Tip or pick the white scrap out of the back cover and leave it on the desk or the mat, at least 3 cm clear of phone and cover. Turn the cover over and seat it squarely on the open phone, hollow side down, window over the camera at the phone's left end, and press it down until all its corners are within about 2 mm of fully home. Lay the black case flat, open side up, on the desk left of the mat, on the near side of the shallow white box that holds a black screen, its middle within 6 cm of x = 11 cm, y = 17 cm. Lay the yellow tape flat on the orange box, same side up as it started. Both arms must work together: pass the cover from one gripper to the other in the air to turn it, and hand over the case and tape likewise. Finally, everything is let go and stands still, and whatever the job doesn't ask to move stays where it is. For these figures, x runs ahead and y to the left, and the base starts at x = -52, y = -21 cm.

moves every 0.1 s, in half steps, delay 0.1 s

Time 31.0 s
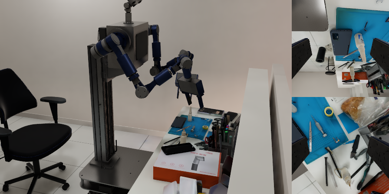C520 R578668666531594515561492421086e497636639 L569689751483586453595501468086e530655821 E500552

R512494375500516494500e493516515
R495506368499518498500e491516516
R477518366500518500500e490516514
R457528369501518502500e487516513
R440538375500516506500e487516511
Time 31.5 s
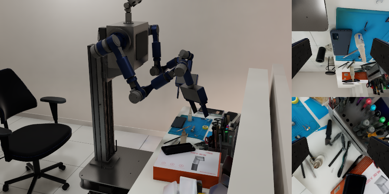C520 R577669631537593509548489413086e495640642 L569689751483586453595501468086e530655821 E500552

R426544384499516509500e489514510
R415548394501516510500e487514511
R407550409501516510500e488514508
R404550425502514512500e486514507
R405548440504512511500e487512506
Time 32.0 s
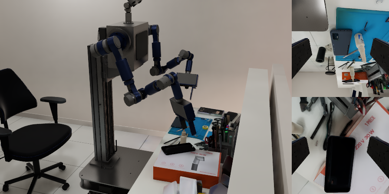C520 R556681603530595504537492407086e492643645 L569689750483586453595501468086e530655821 E500552

R412542452504512511500e489510506
R421536466503510509500e491508505
R435530476505506507500e493508505
R452522485504506505500e494504502
R472512493e496504501
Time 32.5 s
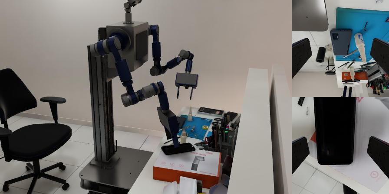C520 R535690592522597504529498404086e490646646 L569689750483586453595501468086e530655821 E500552

R489506499e498502501
R498502501
hold
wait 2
R499512503
R495522504501498502500
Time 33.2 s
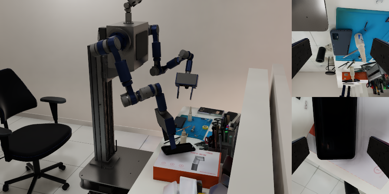C520 R532692592521598505528498404086e489646646 L569689750483586453595501468086e530655821 E500552

R493528505
R495520504
R497520503
R500526500
R500530500
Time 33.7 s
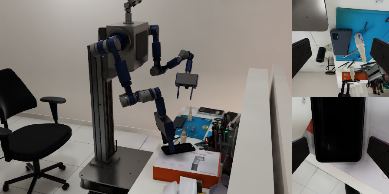C520 R531697592520598505529499404086e487648648 L569689750483586453595501468086e530655821 E500552

R501518502
R501510502
R500506500
R500504500500500500485
R500502500500500500485
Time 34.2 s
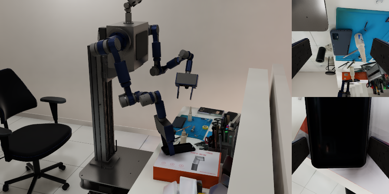C520 R531701593520598505529499404083e486648649 L569689750483586453595501468086e530655821 E500552

R500502500500500500492
R500500500500500500492
R500500500500500500492
R505460502
R511418502
R492420501500492500490
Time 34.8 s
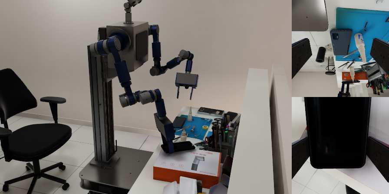C520 R532696593520598506529500404079e487648648 L569689750483586453595501468086e530655821 E500552

R466442499500484500490
R458450500500482500490
R458450500498482501490
R474472498498490501490
R493492498
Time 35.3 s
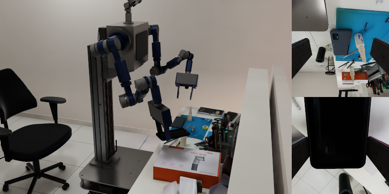C520 R524681593519598508542499409079e487646640 L569689751483586453595501468086e530655821 E500552

hold
hold
L494494487504504499500e507496485
L482476453515514499500e530480441
L475448426525524493500e553454395
L481422420533528485500e559434376
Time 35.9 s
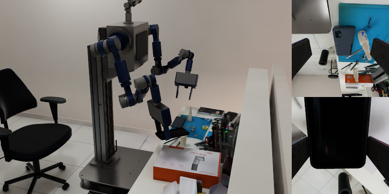C520 R524680593519598508543499410079e487646640 L566685745481590461592503462086e534652814 E500552

L492416439535524478500e552426385
L500434464523516480500e531444424
L503470484509506490500e512476468
L501494497
hold
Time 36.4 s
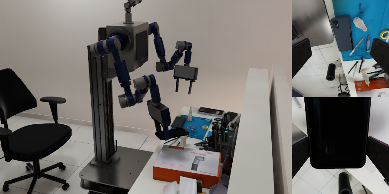C520 R524680593519598508542499409079e487646640 L565671733488598482586501449086e543640793 E500552

hold
hold
R503502503e501500502
R517500511502498499490e501500504
R534500524502494499490e505498507
R550498540499490498490e506498513
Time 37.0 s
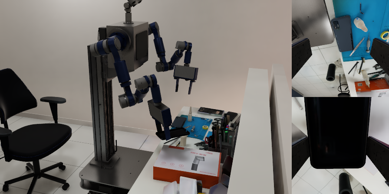C520 R526681595518598509543500410079e487646640 L565671734488598482586501449086e543640793 E500552

R563498554499488498490e508498518
R572496568501486497490e509496520
R580496585501482497490e511496519
R583494600501480497490e510496522
R580492614501480497490e510496524
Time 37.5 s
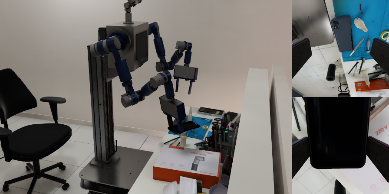C520 R544680613519598511554499416079e489645645 L565671734488598482586501449086e543640793 E500552

R574492629501478497490e509496526
R565494640501478497490e509494526
R553494649501478497490e507494527
R538494654501478497490e507494525
R524496657502478499490e508494523
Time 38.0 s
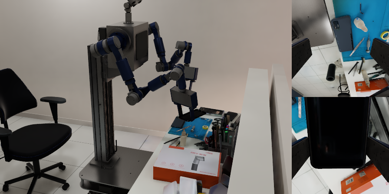C520 R561678649518597516569499427079e491644651 L565671734488598482586501449086e543640793 E500552

R510498653500478500490e508492523
R497500645498480501490e507492521
R486504636498480501490e506494517
R475506623498482501490e505494515
R468508609499484503490e503496514
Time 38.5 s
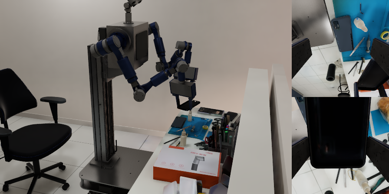C520 R561679687515597518580499440079e493642656 L565671734488598482586501449086e543640793 E500552

R466510592499486503490e504496511
R469510574498488501490e503496509
R471508557496490501490e503498508
R478506539498494501490e502498506
R487504524e501500502
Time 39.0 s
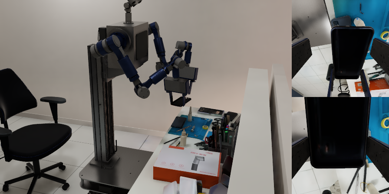C520 R553681707511598518586500449079e494641659 L565671734488598482586501449086e543640793 E500552

R495502510e500500500
hold
hold
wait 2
L501510497
L502516495
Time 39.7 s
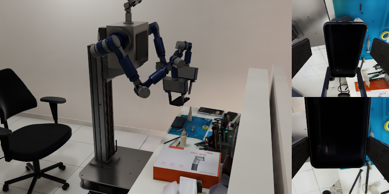C520 R552682709511598518586500450079e494641659 L565671734488598482586501449086e543640793 E500552

L504518494499500498500
L504516494
L502514495
L501512496
L501512497
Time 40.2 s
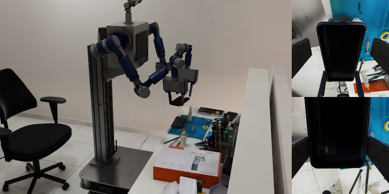C520 R552681709511598518586500450079e494641659 L566675732489598482586500449086e543641794 E500552

L501510497
L501508497
L499508498
L499510498
L499510498
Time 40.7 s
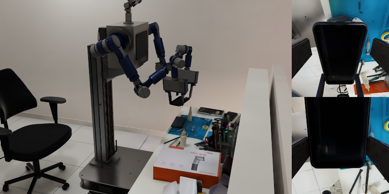C520 R552681709511598518586500450079e494641659 L566677731489598482586500449086e542641795 E500552

L499508498
L499508498
L499510498
L497510499
L499510498
